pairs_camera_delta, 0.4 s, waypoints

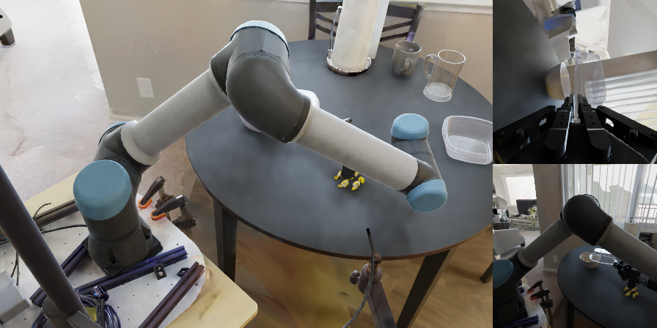R 207 -94 1181, -68 -45 58, 7 -82 -56, 6. Camera 916, 0 -70 -71

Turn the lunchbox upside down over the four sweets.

position x=+134 y=+143 z=-66 rotation rx=-0.6 ry=+19.6 rz=+1.5 grip=-6
